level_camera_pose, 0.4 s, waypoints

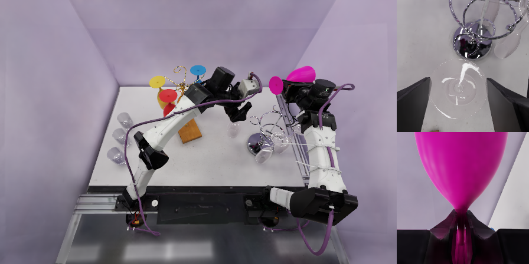R 355 481 521, 10 26 96, 6 96 -27, 12. L 179 546 429, 85 50 16, 19 -1 -98, 70. Camera 858, 0 86 51, 100 0 0
R589620380510526596506596473012 L545636357585550516519499402070

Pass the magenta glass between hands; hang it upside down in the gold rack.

R586615379504519598505598481000 L554642361585548521523501403058
